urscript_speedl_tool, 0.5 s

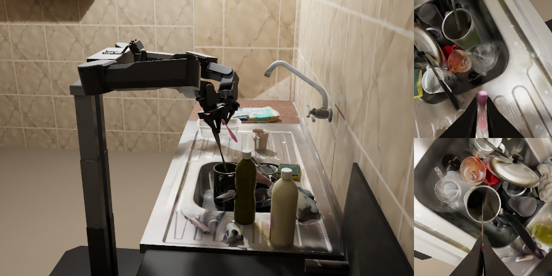R 42 590 1701, 31 95 -11, 58 -28 -76, 1. L 80 620 1906, -11 80 -59, -88 20 44, 11. Camera 789, 0 34 94, 100 0 0

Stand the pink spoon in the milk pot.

speedl(in_tool([0.012, -0.020, 0.111, 0.00, -0.18, 0.01]), a=5) # right
rq_move(255) # right
speedl(in_tool([0.000, 0.000, 0.000, 0.00, 0.00, 0.00]), a=5) # left
rq_move(255) # left
